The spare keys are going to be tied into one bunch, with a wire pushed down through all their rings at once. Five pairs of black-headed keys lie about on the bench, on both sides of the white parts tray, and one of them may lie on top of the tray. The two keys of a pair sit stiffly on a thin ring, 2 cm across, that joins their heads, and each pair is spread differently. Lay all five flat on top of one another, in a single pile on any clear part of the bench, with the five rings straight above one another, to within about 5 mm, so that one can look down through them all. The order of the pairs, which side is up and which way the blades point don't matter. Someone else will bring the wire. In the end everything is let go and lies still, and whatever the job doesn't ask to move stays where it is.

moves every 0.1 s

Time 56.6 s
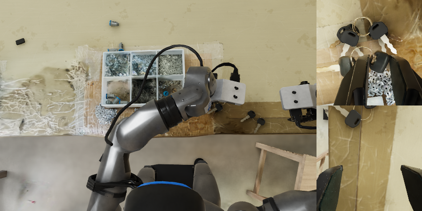C578 R574659281473596497494501600055e572611239 L528664284530595494481500402019e482620260

hold
hold
L507504499
L513508498
L515509498
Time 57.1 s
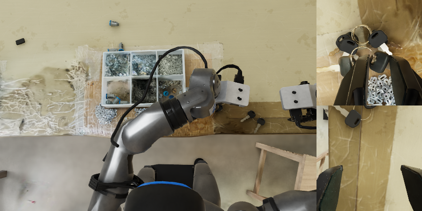C578 R574659281473596497494501600055e572611239 L531666284530595495481500402019e485620259

L511509501
L508508501
L506508500
L505507500
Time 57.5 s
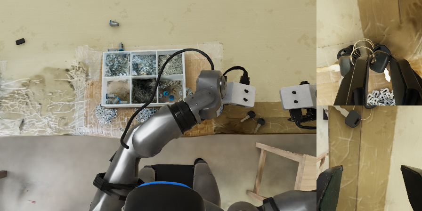C578 R574659281473596497494501600055e572611239 L535668284530595495481501402019e489622257

L504509500
L502510500
L500508500
L500506500
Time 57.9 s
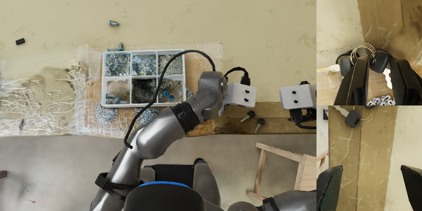C578 R574659281473596497494501600055e572611239 L536670284530595495482501402019e490623256

L500506499
L500505499
L499504499
L499503499
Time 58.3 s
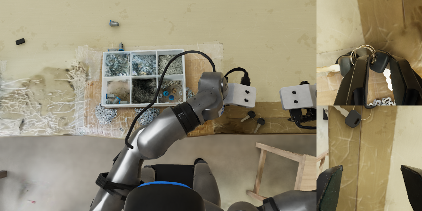C578 R574659281473596497494501600055e572611239 L536670284530595495482501402019e491624256

L499503499
L499503499
L499502499
hold
hold
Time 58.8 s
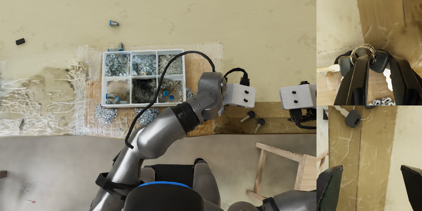C578 R574659281473596497494501600055e572611239 L536671284530595495482501402019e491624256

L500500500500500500514
L500500500500500500508
L500500500500500500505
hold
